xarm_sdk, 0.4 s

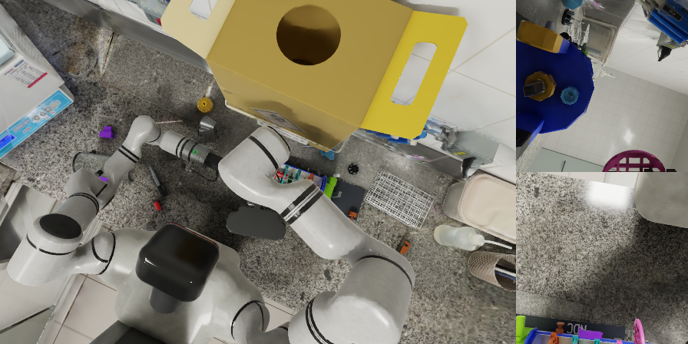R 245 -71 237, -8 -4 -100, -23 97 -2, 21. L 267 -52 187, -2 -99 11, 33 10 94, 14. Camera 216 -84 933, 10 4 -99, 41 -91 0
right.set_servo_cartesian([244.7, -70.8, 237.4, -178.9, -5.0, -166.8])
right.set_gripper_position(284)
left.set_servo_cartesian([266.5, -52.4, 186.7, 83.5, 19.2, -3.2])
left.set_gripper_position(195)

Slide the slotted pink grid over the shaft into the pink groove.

right.set_servo_cartesian([240.9, -74.0, 210.0, -178.9, -5.1, -167.1])
right.set_gripper_position(273)
left.set_gripper_position(0)
